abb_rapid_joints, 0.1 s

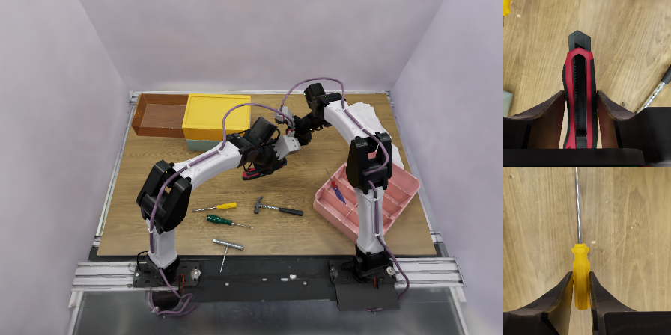R joints 14 131 113 -59 -36 -70, 450 -112 71, 2 62 -78, 100 -3 0, 17. L joints -43 109 84 -30 14 26, 330 -28 102, 25 -56 -79, -95 -31 -8, 33. Camera -165 43 961, 50 -1 -87, -1 -100 0
T_ROB_R: MoveAbsJ [14.4,131.1,113.3,-59.5,-36.4,-70.2], vmax, fine, tool0;
T_ROB_R: g_MoveTo 17.2;
T_ROB_L: MoveAbsJ [-42.6,108.9,84.1,-29.7,14.0,26.4], vmax, fine, tool0;
T_ROB_L: g_MoveTo 33.2;

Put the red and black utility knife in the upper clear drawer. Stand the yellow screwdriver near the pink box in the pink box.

T_ROB_R: MoveAbsJ [11.4,117.6,100.2,-53.9,-31.6,-67.8], vmax, fine, tool0;
T_ROB_R: g_MoveTo 0.0;
T_ROB_L: MoveAbsJ [-37.1,99.6,77.3,-24.0,13.6,27.4], vmax, fine, tool0;
T_ROB_L: g_MoveTo 0.0;
